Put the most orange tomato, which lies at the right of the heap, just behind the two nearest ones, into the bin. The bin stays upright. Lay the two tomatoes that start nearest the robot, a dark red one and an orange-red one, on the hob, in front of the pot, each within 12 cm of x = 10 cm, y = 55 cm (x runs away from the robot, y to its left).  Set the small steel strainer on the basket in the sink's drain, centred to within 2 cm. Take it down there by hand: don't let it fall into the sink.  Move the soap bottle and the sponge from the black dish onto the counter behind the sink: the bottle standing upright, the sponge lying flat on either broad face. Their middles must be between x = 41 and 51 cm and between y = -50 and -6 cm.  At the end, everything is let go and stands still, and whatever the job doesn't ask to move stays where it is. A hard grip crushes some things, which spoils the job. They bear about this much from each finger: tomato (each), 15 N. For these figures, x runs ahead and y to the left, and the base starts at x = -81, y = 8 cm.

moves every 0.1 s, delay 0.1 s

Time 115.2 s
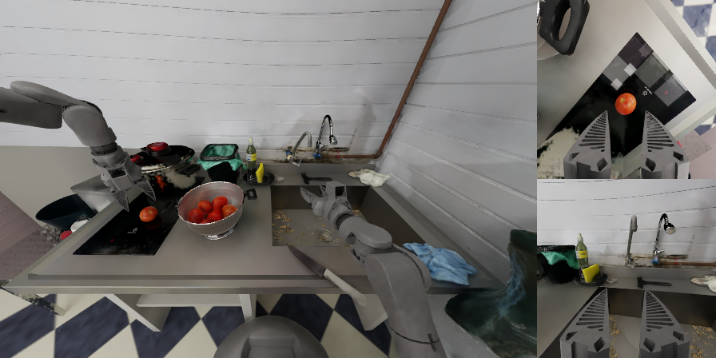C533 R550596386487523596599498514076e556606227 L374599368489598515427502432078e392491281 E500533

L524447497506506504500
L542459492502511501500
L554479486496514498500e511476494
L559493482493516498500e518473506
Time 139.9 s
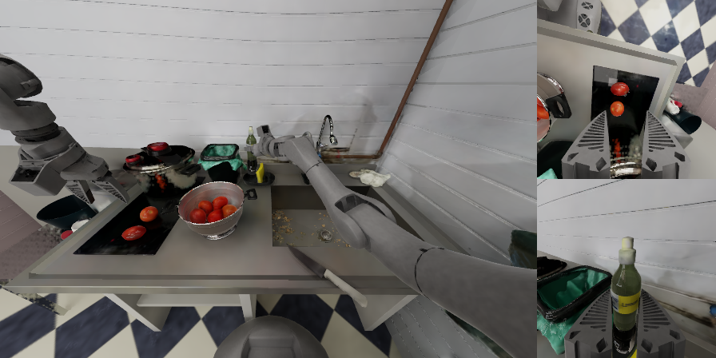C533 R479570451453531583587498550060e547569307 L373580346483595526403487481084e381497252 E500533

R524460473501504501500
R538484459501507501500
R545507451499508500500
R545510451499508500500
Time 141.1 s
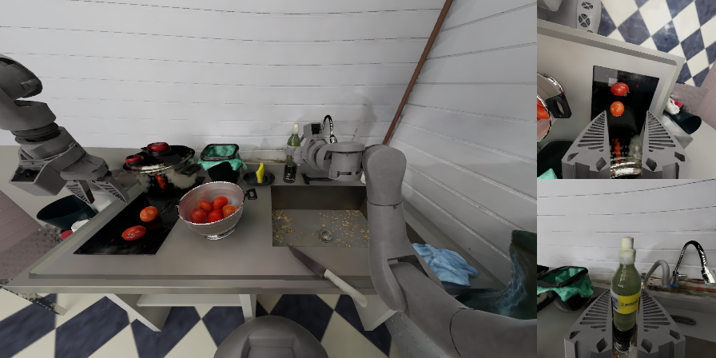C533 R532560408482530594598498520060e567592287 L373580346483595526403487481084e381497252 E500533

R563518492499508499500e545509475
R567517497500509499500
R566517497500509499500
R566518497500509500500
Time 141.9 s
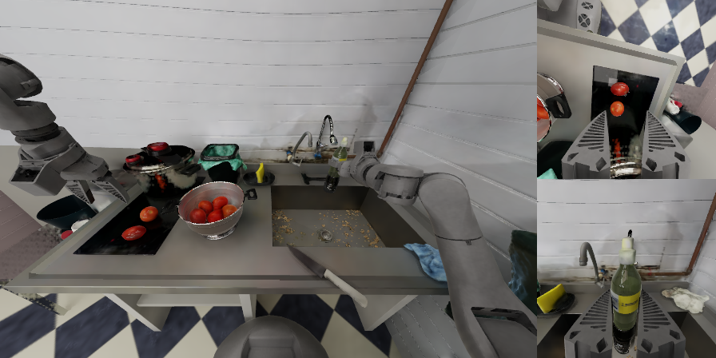C533 R584572405504530595600498496060e595595266 L373580346483595526403487481084e381497252 E500533

R563518512499508500500
R561516521500508500500
R552511536500507500500
R542507548500505500500
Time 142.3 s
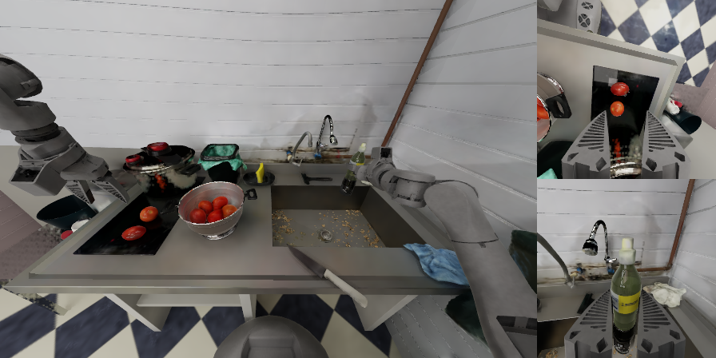C533 R608580411515531594599498485060e601593264 L373580346483595526403487481084e381497252 E500533

R530498559501504500500
R525493563502503500500
R519489563503502500500
R520487562503503500500
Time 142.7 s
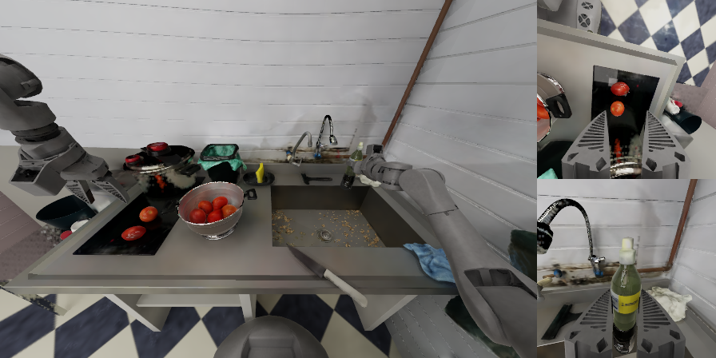C533 R618585433518532593598497482060e600587278 L373580346483595526403487481084e381497252 E500533

R514492549502502501500
R510494537
R506501519
R502505507
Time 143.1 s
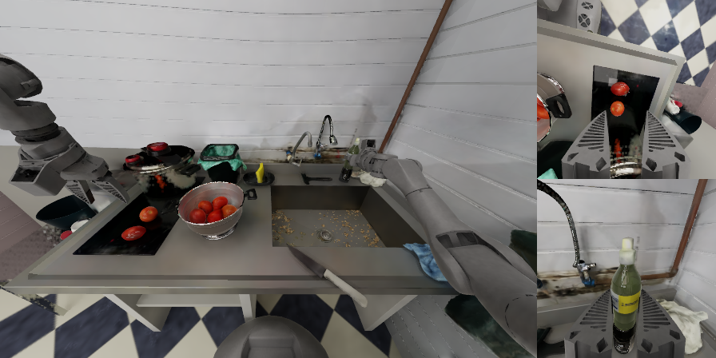C533 R623586450520531593598498480060e596579291 L373580346483595526403487481084e381497252 E500533

R500504502501500500531
R499503501501500500531e495503500
R499502500500500500519e495503500
R500503499
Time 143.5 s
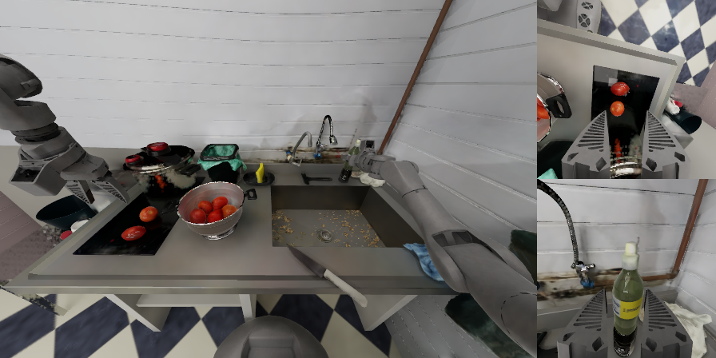C533 R623586452520530593598498480087e595579292 L373580346483595526403487481084e381497252 E500533

R501503499
R501501499
hold
hold
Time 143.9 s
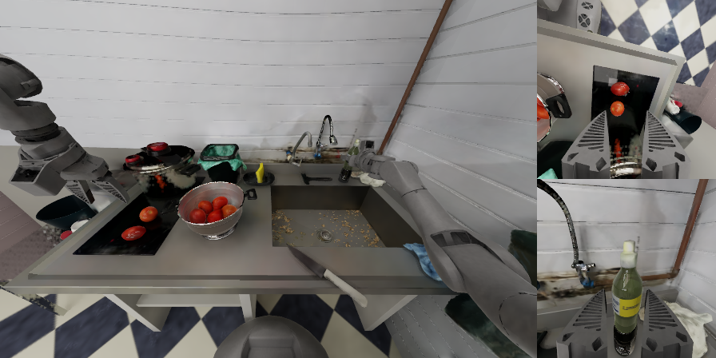C533 R623587452520530593598498480088e595580291 L373580346483595526403487481084e381497252 E500533

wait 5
R497500485
R494500470
R490505457
R488507451
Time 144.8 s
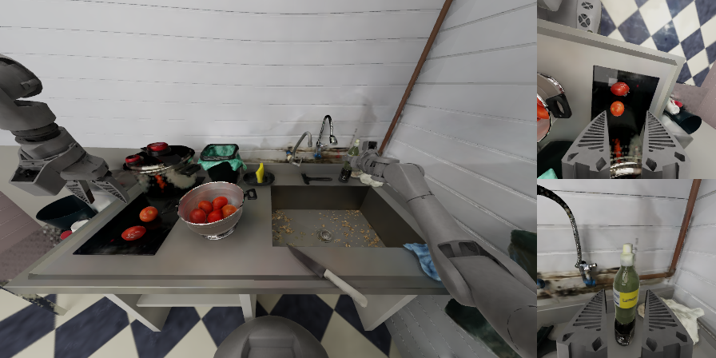C533 R622585444521529593598498479088e596584286 L373580346483595526403487481084e381497252 E500533

R486508444
R484509439
R477511439
R470512441498497500500e493521453
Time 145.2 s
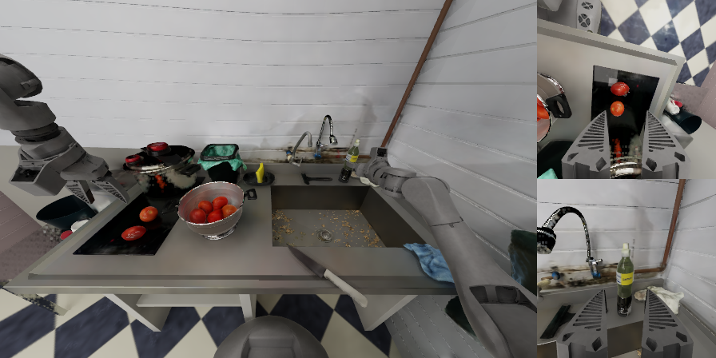C533 R618584422521529593598498478088e599592269 L373580346483595526403487481084e381497252 E500533

R456513454497494501471
R445514465496492501471
R439511479497490501487
R436509489497489500500
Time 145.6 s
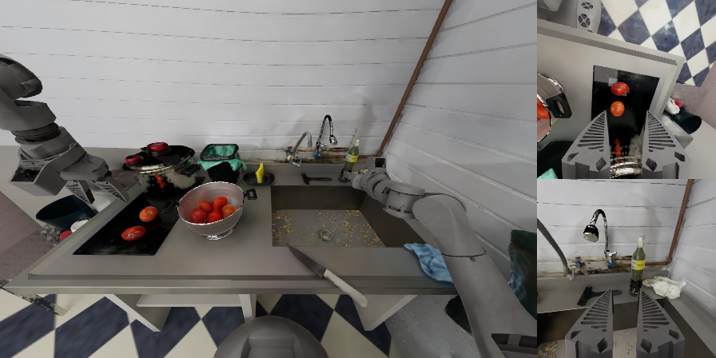C533 R601588406514532594599497486057e596598257 L373580346483595526403487481084e381497252 E500533

R433509494497489500500
R435504497497489501500
R436503497497489501500
R436501498498490501500
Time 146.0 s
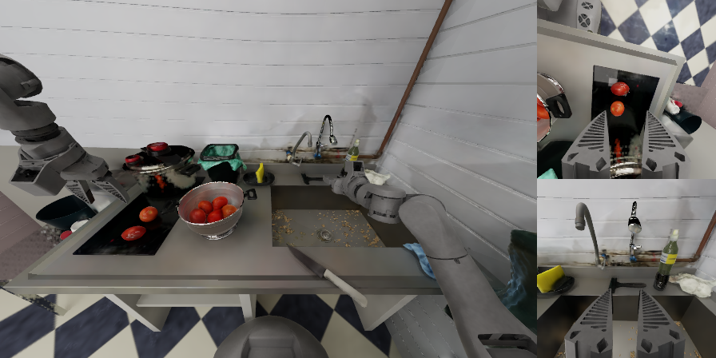C533 R575592403500537593600497502058e592600258 L373580346483595526403487481084e381497252 E500533

R435501499498491501500
R434500500498491500500
R435498501497493500500
R436499503496494501500
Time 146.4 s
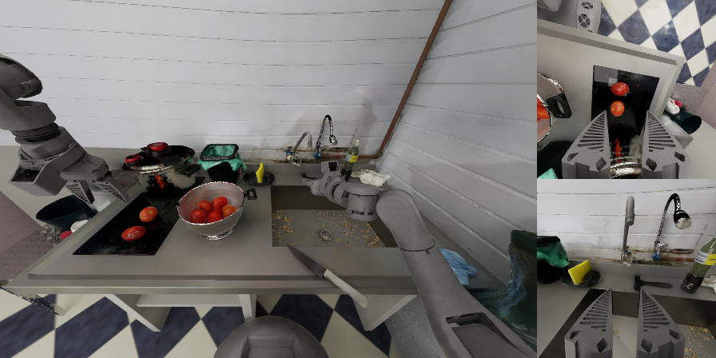C533 R550594402489540591599497514058e584600264 L373580346483595526403487481084e381497252 E500533

R434497505496495501500e462496530
R434497506496497500500e457493529
R435495508496498500500
R433494508496499501500
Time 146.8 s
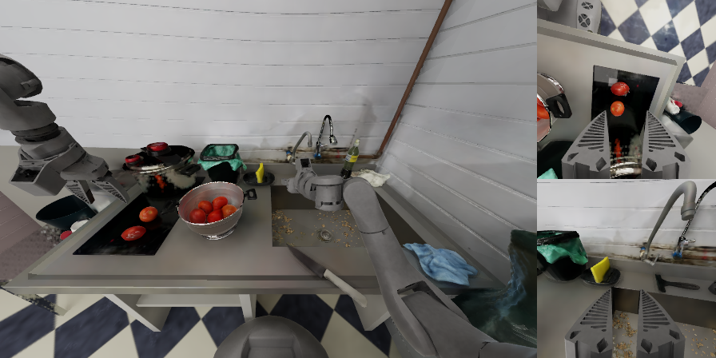C533 R525595404485546587598497518058e568599275 L373580346483595526403487481084e381497252 E500533

R433494510496499501500
R434495513496499500500
R448497530e457474523
R458500544498499500500
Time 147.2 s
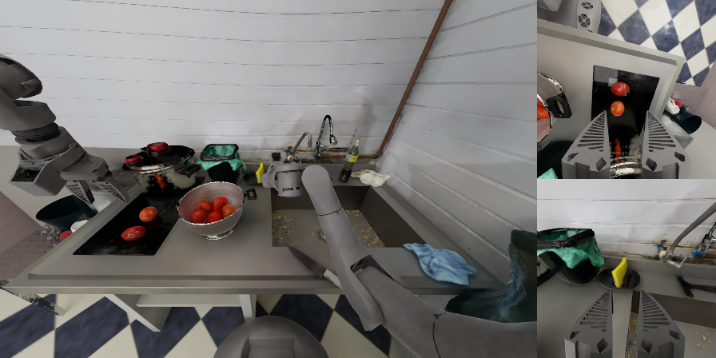C533 R501596410485552584598498519058e548593283 L373580346483595526403487481084e381497252 E500533

R479498531
R492493512
R497496502
R497498501
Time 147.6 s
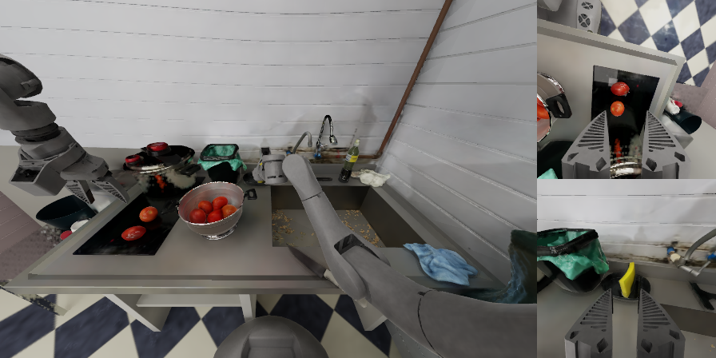C533 R494596419485553583598498519058e543586290 L373580346483595526403487481084e381497252 E500533

R498499501
R498499501
hold
hold
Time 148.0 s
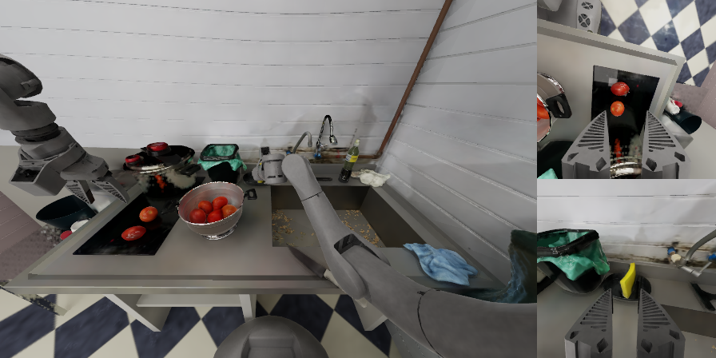C533 R494596419485553583598498519058e543586290 L373580346483595526403487481084e381497252 E500533

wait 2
R498508512
R495515524
R497517529
R498515529
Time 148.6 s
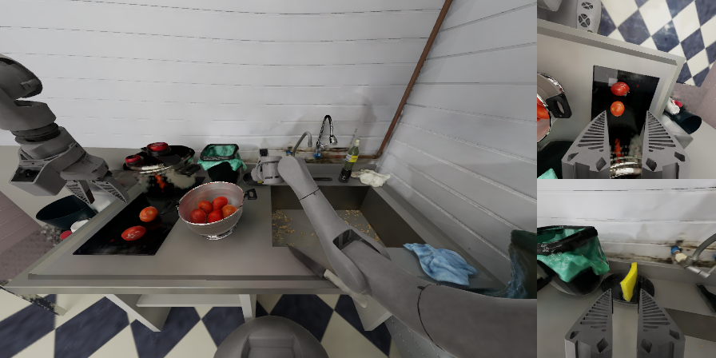C533 R492600425484553583598498520058e544584293 L373580346483595526403487481084e381497252 E500533

R498513526
R498511522
R498509519e494491506
R497509519e493490506
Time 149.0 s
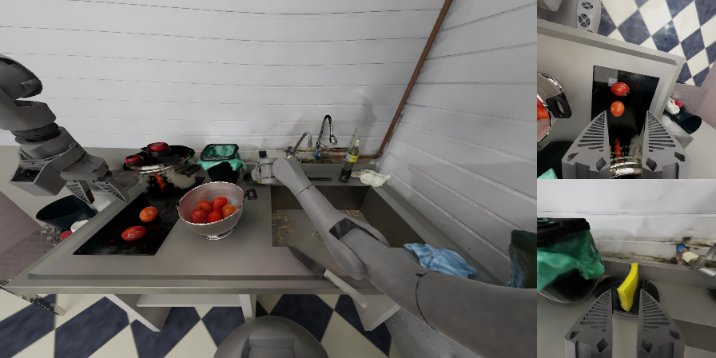C533 R491606435485553584598498519058e544580297 L373580346483595526403487481084e381497252 E500533

R496505510500500501460
R498499503500500501460
R497499500500499500469
R498499500500499500492
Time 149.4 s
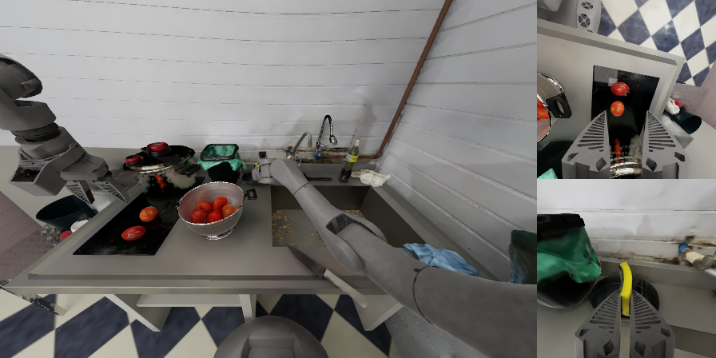C533 R491608439485553584598498519016e543578298 L373580346483595526403487481084e381497252 E500533

R499500499
hold
hold
R500501499500500500506
hold
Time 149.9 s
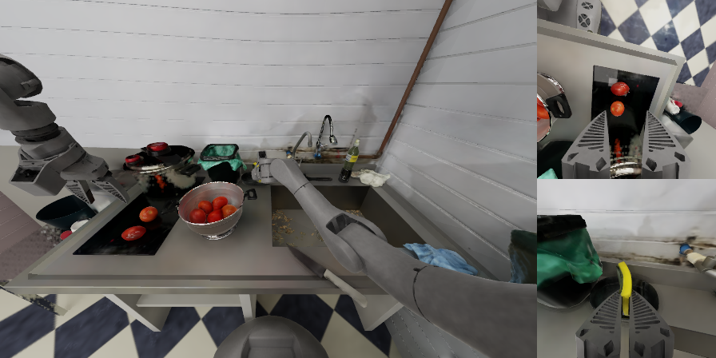C533 R490607439484552584598498520014e543578298 L373580346483595526403487481084e381497252 E500533

hold
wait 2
R500485500
R500470500
R505461489
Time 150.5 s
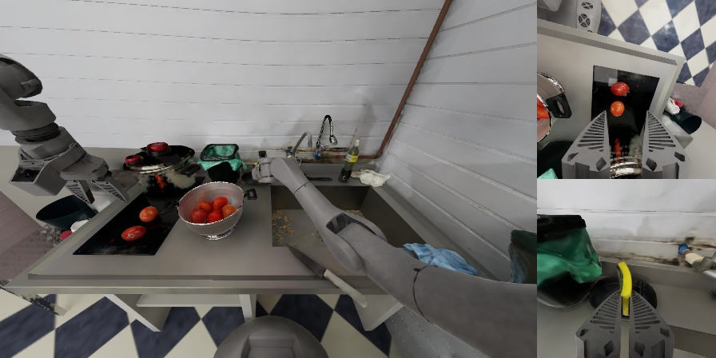C533 R491605439485553584598497519014e543578298 L373580346483595526403487481084e381497252 E500533

R511463476
R525483469499502508500
R536498467497505515500
R540513477496507521500
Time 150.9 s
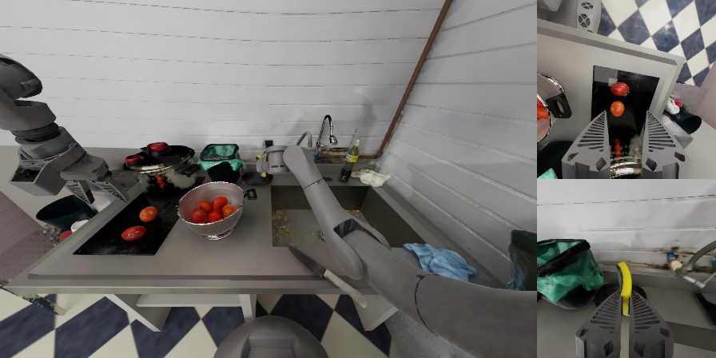C533 R499592430483551584598505517014e544581296 L373580346483595526403487481084e381497252 E500533

R536518488495508525500
R536518495495509528500
R533515496496509529500
R531515495496509529500e496513478
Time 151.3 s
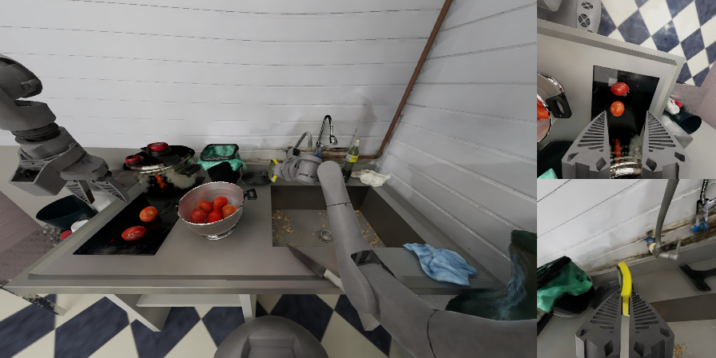C533 R516597426476548584592540504014e548591286 L373580346483595526403487481084e381497252 E500533

R531515495495510528500e493510481
R528513495495509529500
R530512497496509529500
R533514498496510529500
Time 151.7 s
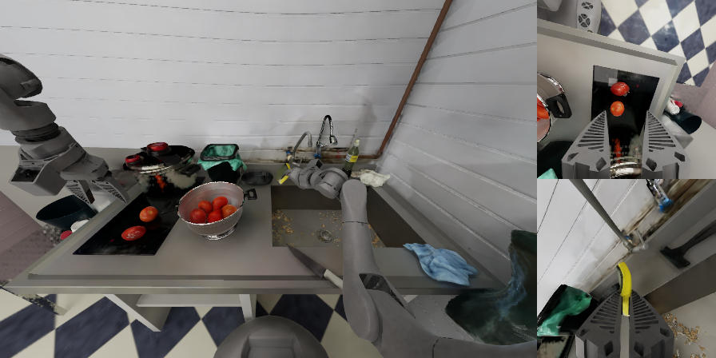C533 R531602425469542586568572489014e547595279 L373580346483595526403487481084e381497252 E500533

R532514497496509529500
R529514501496508528500e507504495
R526515506496508527500e510503499
R516518519496506520500
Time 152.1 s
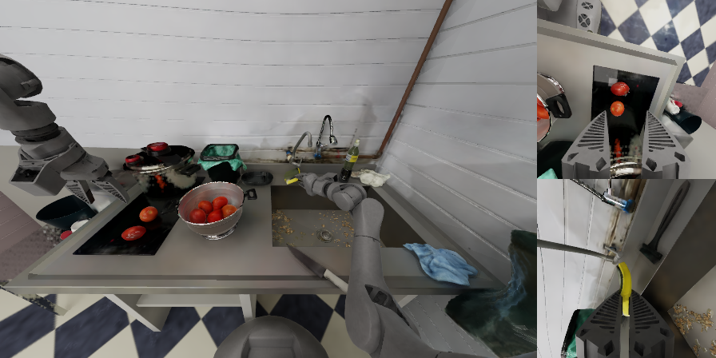C533 R543607425465533588533592479014e547596277 L373580346483595526403487481084e381497252 E500533

R499517529498502513500
R489508533500499509500
R491508532500500506500
R495508523501500503500e511493514
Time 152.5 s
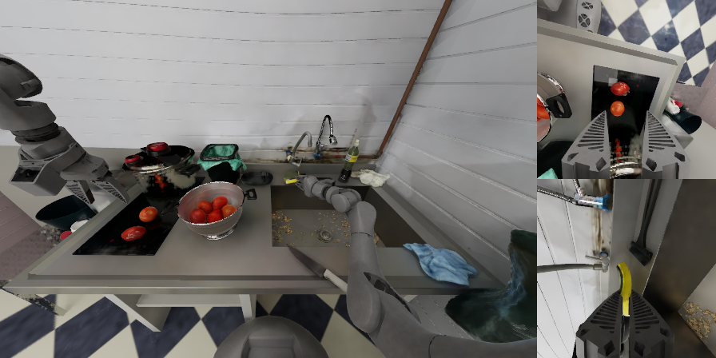C533 R543615434462529588515596475014e550594282 L373580346483595526403487481084e381497252 E500533

R497509513e511498507
R503506506500500501522
R501500503500500501522
R499497502501500501514
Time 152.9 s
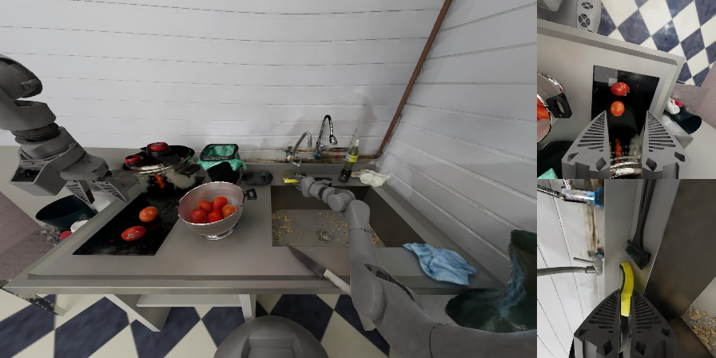C533 R542619439461528588514596475027e553592286 L373580346483595526403487481084e381497252 E500533

R499497501
R499498501
hold
hold
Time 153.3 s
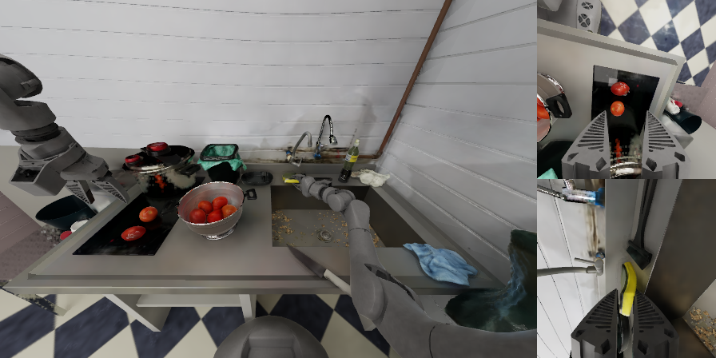C533 R542619439461528588514596476034e553592286 L373580346483595526403487481084e381497252 E500533

R500498501
R500498501
hold
hold
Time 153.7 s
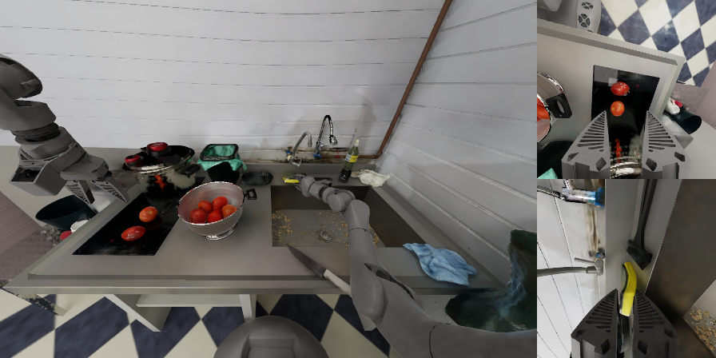C533 R542618439461527588514596476034e553592286 L373580346483595526403487481084e381497252 E500533

hold
hold
R506500487 L515500504499493498500
R512500474 L531500508499486496500
R519501460 L544501510498478495500
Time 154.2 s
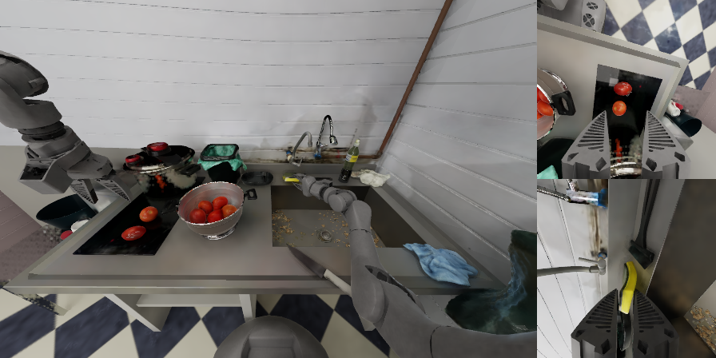C533 R543617437461526588513596477034e553593284 L378580347484596524404490475084e383493253 E500533

R520500454 L550501511498473495500e526452523
R523493447 L550503511497471495500e531452529
R524488442 L549502512497471496500
R512485442504497490500 L551503512497471495500
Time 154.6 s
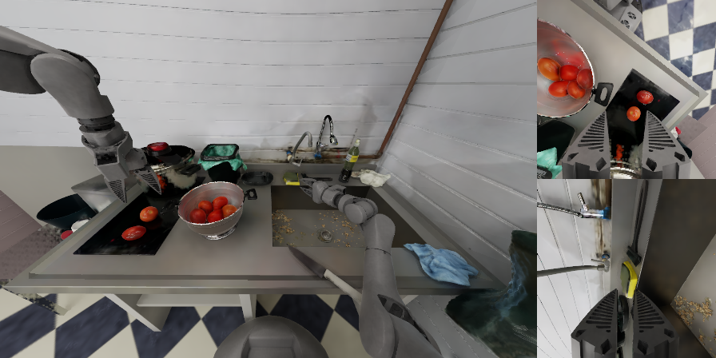C533 R551612419460526588513596477034e554600271 L400579352486598517419498442084e392478262 E500533

R500485444508495482500e512517450 L550505510496471495500
R486490457510493476500e514514454 L549505510496471495500
R480496469512492472500 L550506510496471495500e540480534
R475495475513491472500 L552505512497471495500e543482532
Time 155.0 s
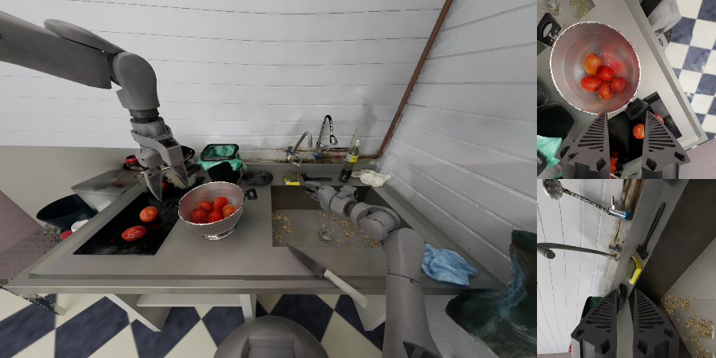C533 R549604401460525588538592491034e557605255 L423579357491599507449502414084e404469274 E500533

R475494476513491472500 L551502515498471496500
R476494476513491472500 L552506514498474496500
R477493477513492472500 L553509514498477496500
R477492478513492472500 L553515514498485498500
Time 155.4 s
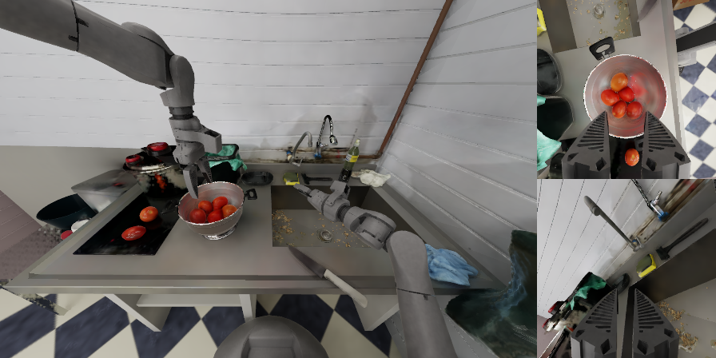C533 R537600392458524588570570515034e564607243 L446580362499600502486502401084e420465286 E500533

R477491478514492473500 L553520514499491500500e541507531
R476490478514492473500 L531516508499496500500e528504518
R475490477514491472500 L508507502
R487493486508495483500
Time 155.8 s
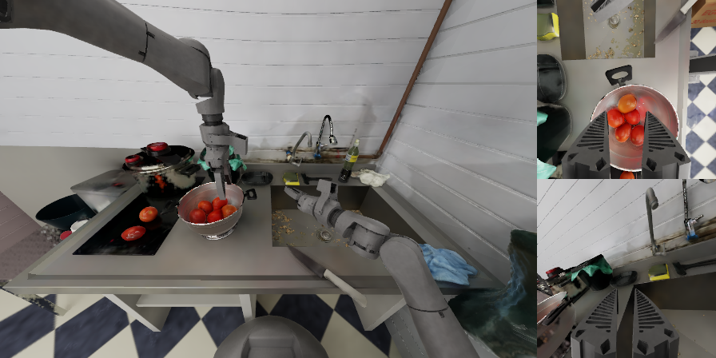C533 R525595384457523587588534534034e575606236 L463585366500600501497501400084e432466295 E500533

R498498495502499494500e505499498
R503502500
R503501501
R503500501
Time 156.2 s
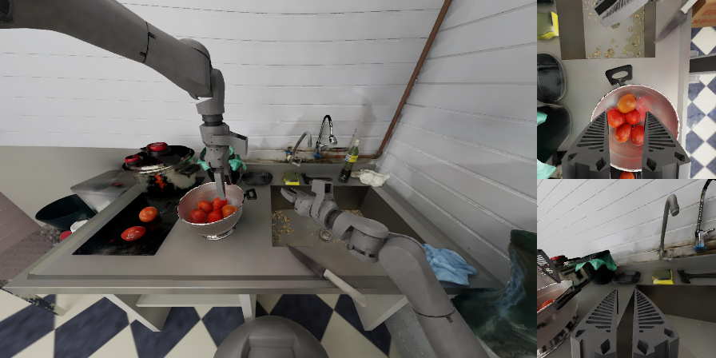C533 R523594381456524587589524539034e580605235 L463585366500600501498501400084e432466295 E500533

R503500501
R502500500
hold
hold
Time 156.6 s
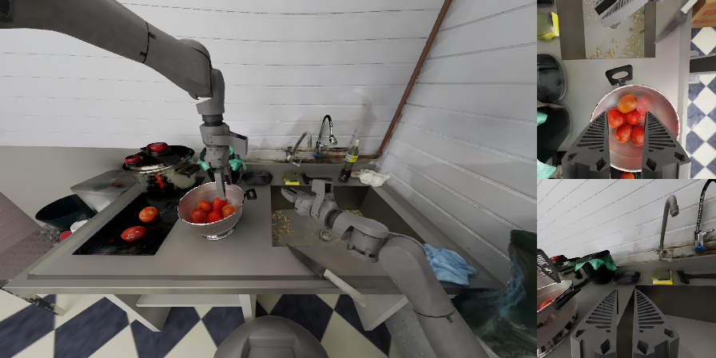C533 R523594381456524587589523538034e580605235 L463585366500600501497501400084e432467295 E500533

hold
hold
L499517499500500500489
L498533499500500500489
L497545495499500500495
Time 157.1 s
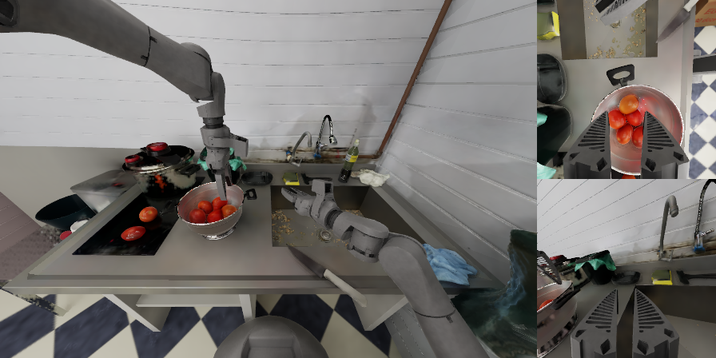C533 R523594381457524587589523538034e579605235 L463589367500600502497502400075e432468296 E500533

L498547495
L498541495
L497534495
L498525496
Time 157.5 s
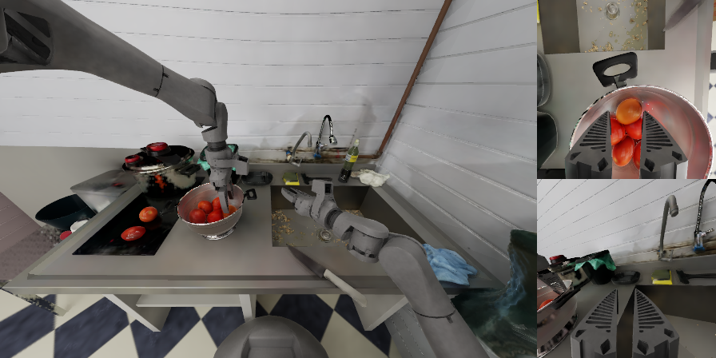C533 R523594381457524587589523538034e579605235 L463605367501600502497502400072e431474302 E500533

L498520496
L498511497499499501491e495509505
L498505498499499501490e495506503
L497503499500500501493
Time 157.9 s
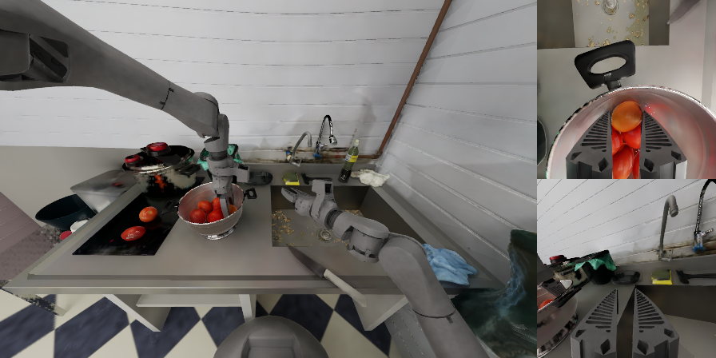C533 R523594381457524587589523538034e579605234 L463611366500600501497501400066e431478304 E500533

L497502499
L498501499
L498501499
L497501499
L498501499
L498501499
L498501499
L498501499
L498500499
L498500499500499500504
hold
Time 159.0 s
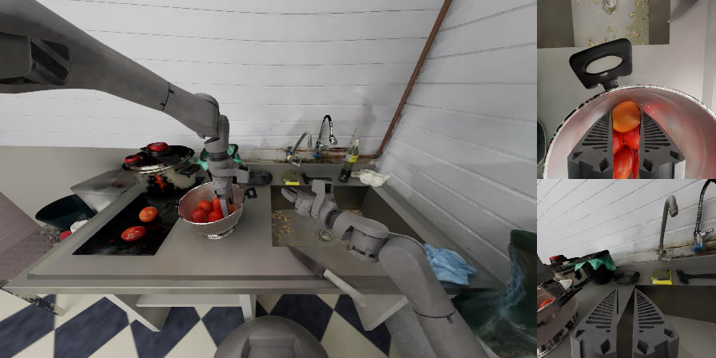C533 R523594381457524587589523538034e579605235 L462611366500600501497501400063e430478304 E500533

L499500500500500500495
L500500500500500500493
L500500500500500500494
hold
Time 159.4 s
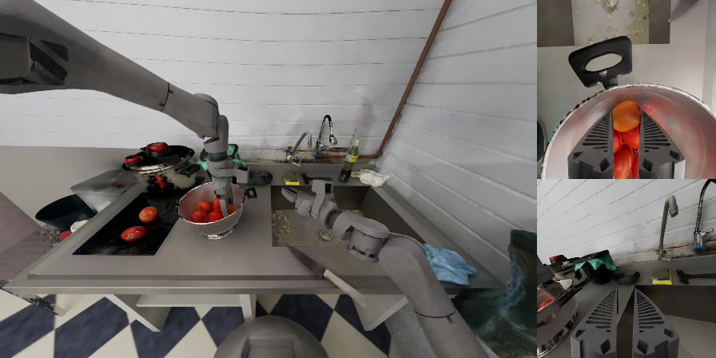C533 R523594381457524587589523538034e579605235 L462612366500600501498501400061e430478304 E500533

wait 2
L500492500
L500485500
L500477501
L500473502501500501500
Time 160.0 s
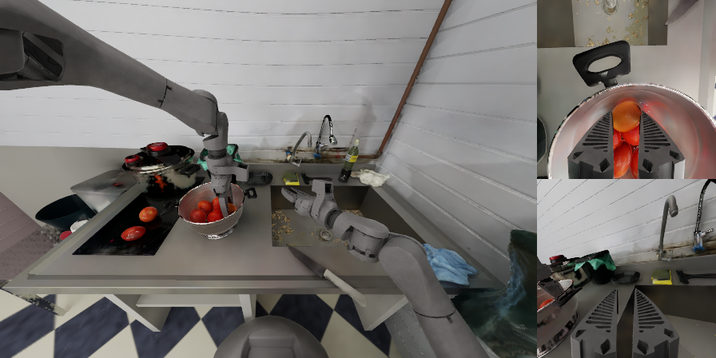C533 R523594381457524587589523538034e579605235 L462608365500600500498500400061e430476303 E500533

L500465503502500501500
L500460502503500502500
L501455502504500502500
L501452502503500502500e499481480
